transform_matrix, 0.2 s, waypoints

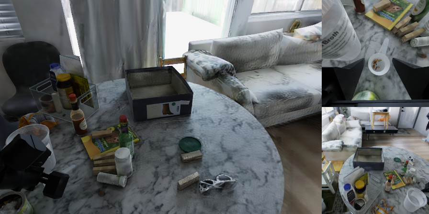R 349 -46 44, 56 19 -80, 31 -95 -1, 67. Camera 225 -527 568, 67 47 -57, 58 -81 1
matrix: 0.767 0.310 0.562 0.349 0.245 -0.951 0.190 -0.046 0.594 -0.008 -0.805 0.044; gripper: 0.067

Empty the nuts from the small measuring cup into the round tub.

matrix: 0.768 0.300 0.565 0.351 0.238 -0.954 0.182 -0.045 0.594 -0.005 -0.805 0.039
